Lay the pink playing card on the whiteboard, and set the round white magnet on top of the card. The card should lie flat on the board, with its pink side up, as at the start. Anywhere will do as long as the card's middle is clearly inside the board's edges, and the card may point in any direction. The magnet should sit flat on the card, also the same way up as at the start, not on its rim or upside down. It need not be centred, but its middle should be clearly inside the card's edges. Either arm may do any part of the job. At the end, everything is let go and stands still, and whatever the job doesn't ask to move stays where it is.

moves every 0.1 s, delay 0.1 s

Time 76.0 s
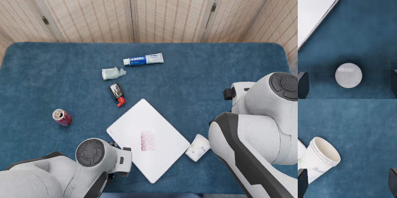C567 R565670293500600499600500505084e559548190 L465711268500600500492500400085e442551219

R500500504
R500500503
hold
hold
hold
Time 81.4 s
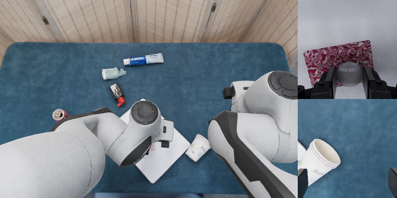C567 R565670294500600499600500505084e559548192 L498704289500600497490497401028e449556230

L500514509503499500490
L500511508
L500508509503500500490
L500505509503500500490
L499504509503500500490
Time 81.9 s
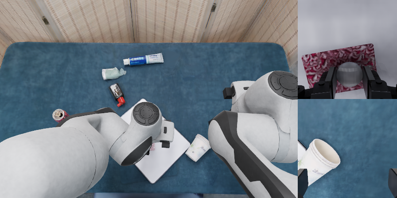C567 R565670294500600499600500505084e559548192 L498707289500600497490497400028e450558233

L499504508503499500490
L498504508503499500490
L499504506
L500503504
L500502502
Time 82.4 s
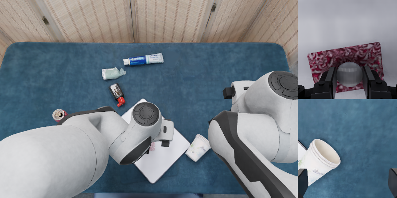C567 R565670294500600500600500505084e559548191 L498708291500600499491499400028e450558234

hold
hold
hold
hold
L500499499500500500540
L500499499500500500540
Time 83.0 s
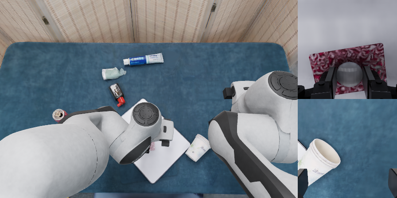C567 R565670293500600500600500505084e559548191 L498708292500600500491500400028e450559235

L500498499500500500540
L499498499500500500540
L499492499500500500537
L499487500500500500525
L498475499500500500513
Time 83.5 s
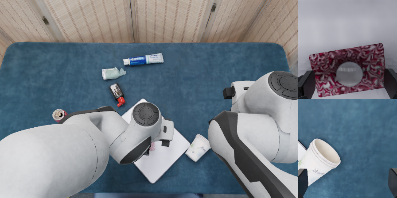C567 R565670293500600500600500505084e559548191 L498708292500600500491500400078e450559234

L497463498
L493449496
L488438494
L482436493
L478439492
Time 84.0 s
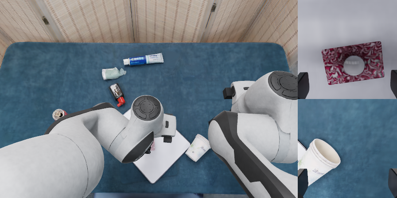C567 R565670293500600500600500505084e559548191 L499699293501600501492501400085e449555227

L475450489
L475461487
L477474486
L480482486
L485490487
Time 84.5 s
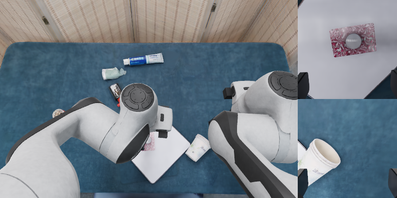C567 R565670293500600500600500505084e559548191 L494680294500600502492502400085e444550211

L488494488
L490497489
L491497490
L491497490
L492497491
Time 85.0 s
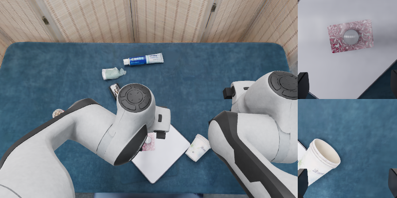C567 R565670293500600500600500505084e559548191 L492679293499600502492502400085e443549208

L492496492
L495496494
L498497496
L500498498
L502500499
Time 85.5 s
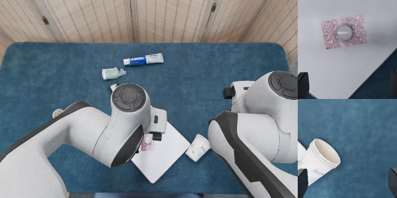C567 R565670293500600500600500505084e559548191 L490678290500600500491500400085e442549206

L501501500
L501502501
L501502501
L501502502
L501502501
L501502501
L501502501
L501502501
L501502501
L501502501
L501502501
L501502501
L501502501
L501501501
L501500502
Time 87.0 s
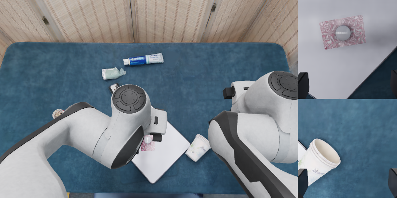C567 R565670293500600500600500505084e559548191 L490678290500600500491500400085e442549205

L502500502
L502499502
L502499502
L501499502
L501500502
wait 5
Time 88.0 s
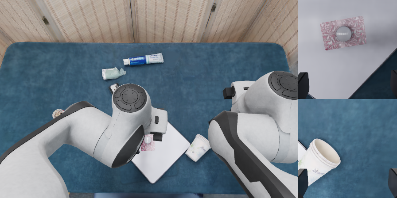C567 R565670293500600500600500505084e559548191 L491678290500600499491499400085e443549206

hold
hold
hold
hold
hold
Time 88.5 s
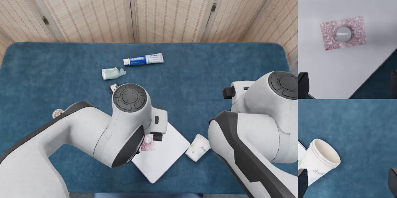C567 R565670293500600500600500505084e559548191 L491678290500600499491499400085e443549206

done
